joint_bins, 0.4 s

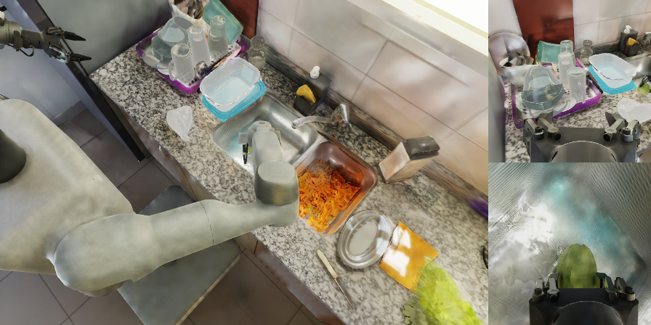R joints 15 64 -92 67 4 -2 -32, 585 -77 42, 25 23 -94, 68 65 34, 55. L joints 133 -48 -113 -122 -51 34 48, 304 456 438, 76 -30 -57, -38 -92 -3, 89. Camera 135 -425 1123, 30 29 -91, 69 -72 0

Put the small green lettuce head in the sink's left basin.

126 130 128 124 128 129 130 138 128 128 128 128 128 128 128 255
